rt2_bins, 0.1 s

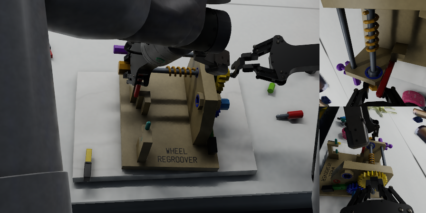R 494 -137 170, 14 94 -32, 96 -5 26, 14. L 511 74 128, 44 17 -88, -90 5 -44, 24. Camera 2 203 750, 55 -23 -81, -12 -97 19

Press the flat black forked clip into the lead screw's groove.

0 128 128 127 128 128 128 255 128 128 128 128 128 128 255
